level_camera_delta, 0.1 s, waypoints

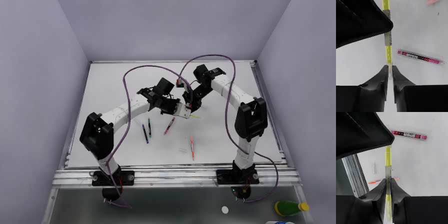R 99 808 459, -66 71 -23, 27 51 82, 8. L 39 809 467, 63 77 10, -30 36 -88, 9. Camera 951, 0 87 49, 100 0 0

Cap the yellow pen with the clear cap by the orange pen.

R476488516509497515492 L525486488499507490491
